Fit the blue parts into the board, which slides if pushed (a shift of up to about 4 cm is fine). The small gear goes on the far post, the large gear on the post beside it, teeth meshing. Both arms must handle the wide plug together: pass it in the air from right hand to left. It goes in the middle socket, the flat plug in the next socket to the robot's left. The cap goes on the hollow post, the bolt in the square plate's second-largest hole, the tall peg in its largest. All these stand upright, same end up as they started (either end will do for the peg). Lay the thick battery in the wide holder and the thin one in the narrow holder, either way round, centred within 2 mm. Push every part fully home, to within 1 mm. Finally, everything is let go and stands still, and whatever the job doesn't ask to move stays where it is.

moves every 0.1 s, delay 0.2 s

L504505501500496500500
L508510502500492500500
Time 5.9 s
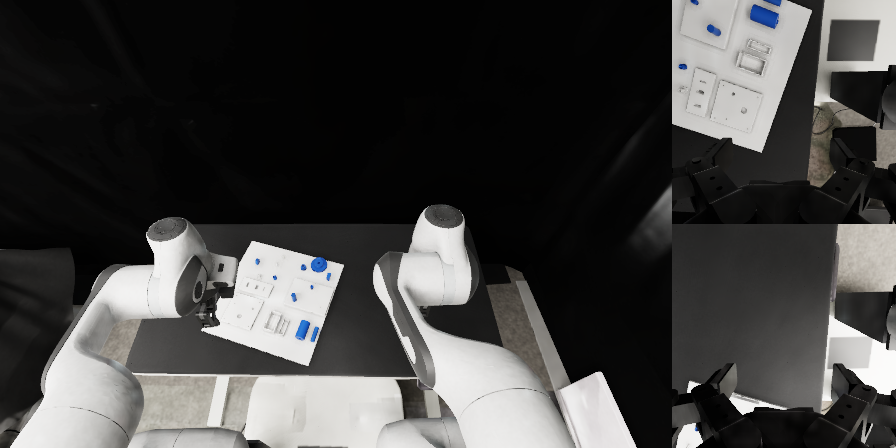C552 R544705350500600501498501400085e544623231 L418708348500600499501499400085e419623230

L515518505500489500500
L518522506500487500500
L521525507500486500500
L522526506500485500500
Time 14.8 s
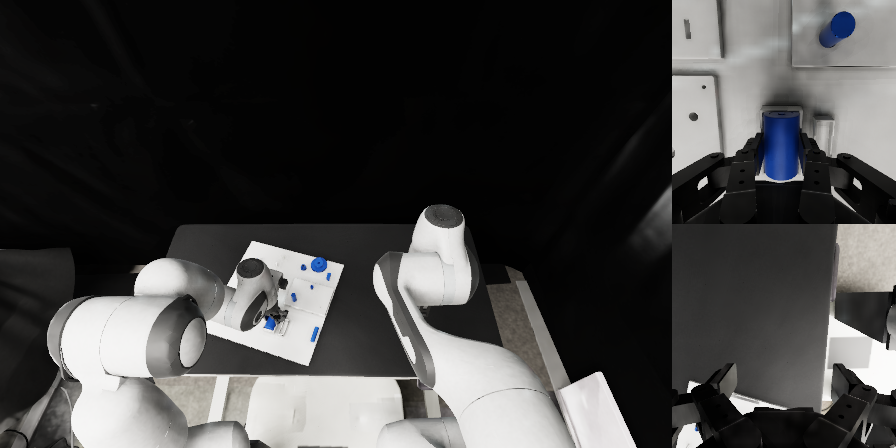C552 R544705350500600501498501400085e544623231 L439774368500600500595501468030e419622299

hold
hold
L500500500500500500514
L500500500500500500512
L500494500500500500512
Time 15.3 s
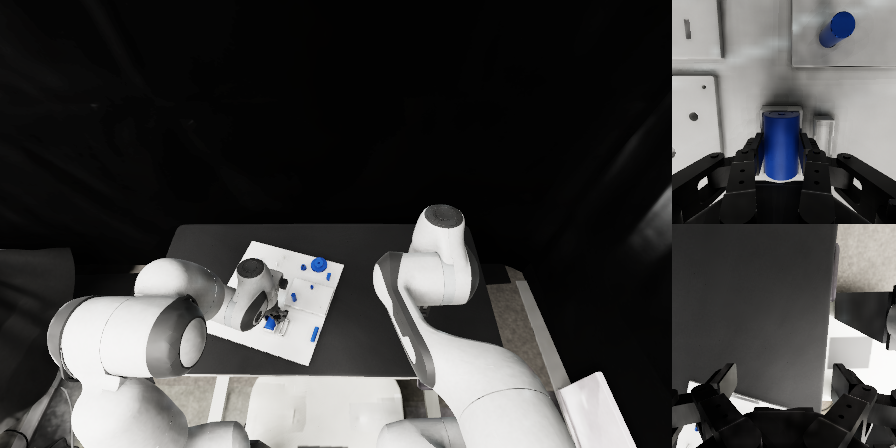C552 R544705350500600501498501400085e544623231 L439774368500600500595501468030e419622299

L500489500500500500506
L504482498
L508479496
L520486492
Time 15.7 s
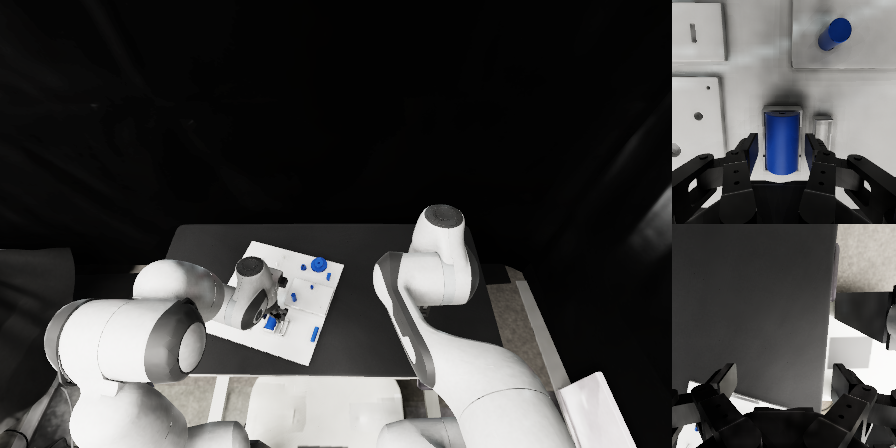C552 R544705350500600501498501400085e544623231 L439770368499600501595501468042e420621296

L528494490
L534501489
L532501491500499499500
L530501492500498500485
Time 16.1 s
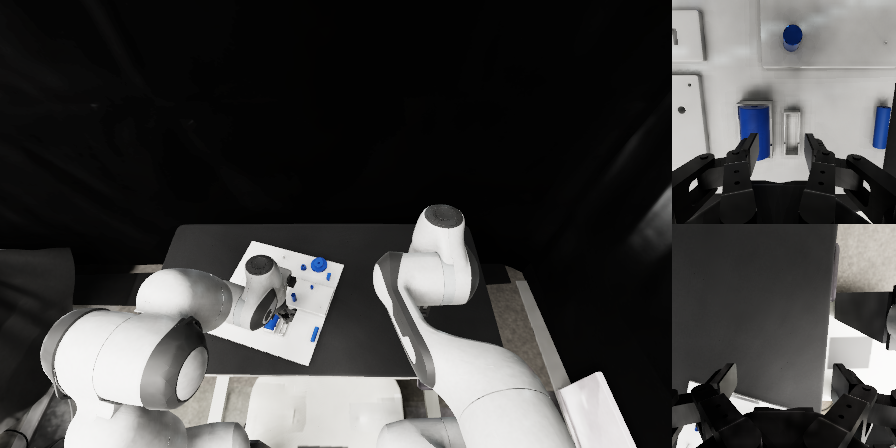C552 R544705350500600501498501400085e544623231 L450767364499600500595501468042e424619291

L531502491500499500485
L530503492500500500488
L525504493
L518504496
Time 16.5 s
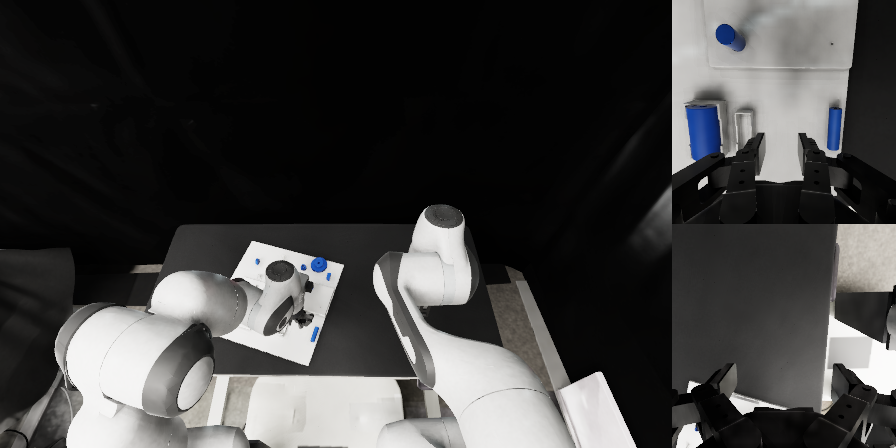C552 R544705350500600501498501400085e544623231 L462767360500600500595500469026e426619291

L515504497
L513503497
L511503497
L509502498
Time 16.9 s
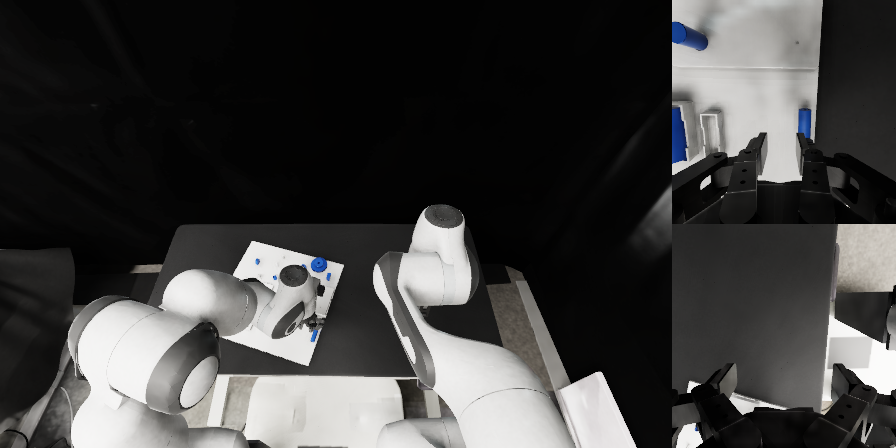C552 R544705350500600501498501400085e544623231 L469769358500600500595500469027e428620293

L507502499
L507503499
L506505499500499500500
L505505500
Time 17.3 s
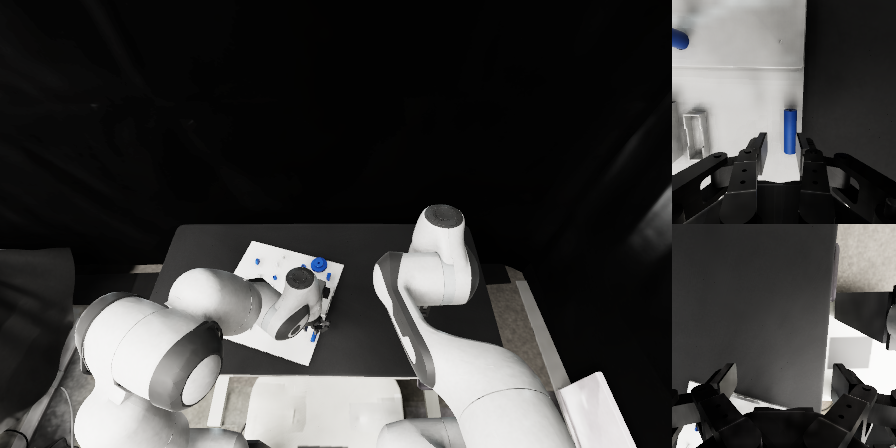C552 R544705350500600501498501400085e544623231 L472770357500600500595500469027e429621295

L504504500
L502502501
hold
hold
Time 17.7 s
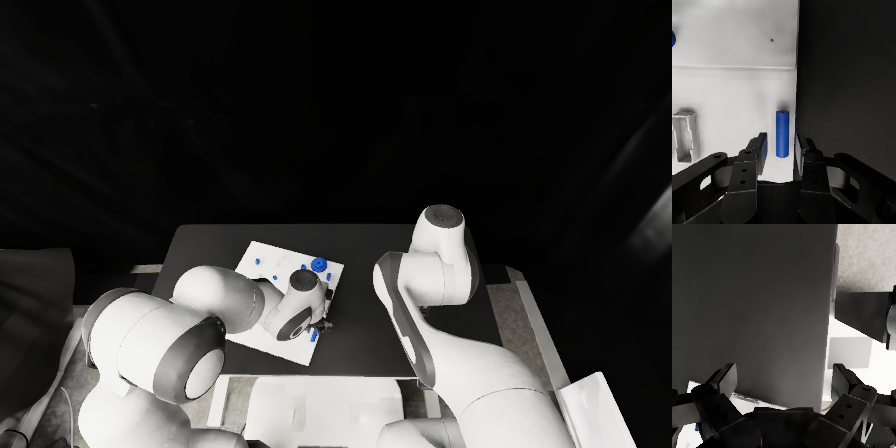C552 R544705350500600501498501400085e544623231 L474771356500600500595500470027e429622297

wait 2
L500503500
L500507499
L500509499
L500508500
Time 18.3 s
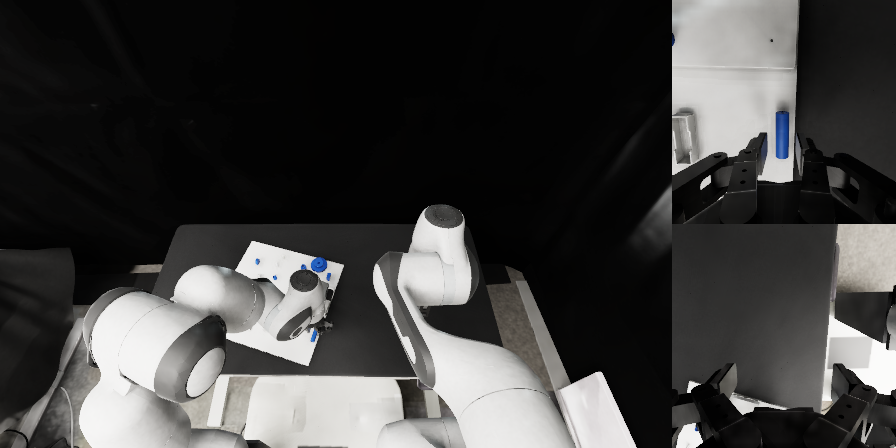C552 R544705350500600501498501400085e544623231 L474773356500600500595500470027e429622298

L500506501
L500504501
L500505500
L500506501
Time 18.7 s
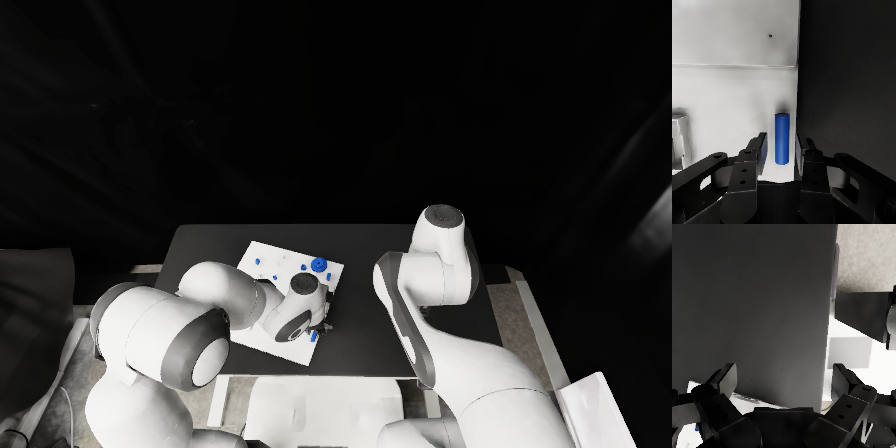C552 R544705350500600501498501400085e544623231 L474776356500600500595500470027e429624301

L500505500500500500473
L501502501500500500473
L500499501500500500476
L500499500500500500485
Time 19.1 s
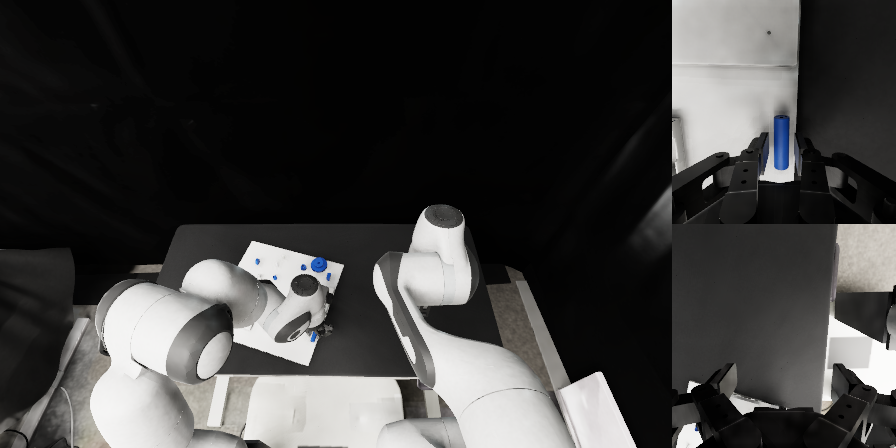C552 R544705350500600501498501400085e544623231 L474778356500600500595500470015e430625303

L499499499500500500487
L499499499500500500487
L500499500500500500487
L500495500
L500491500
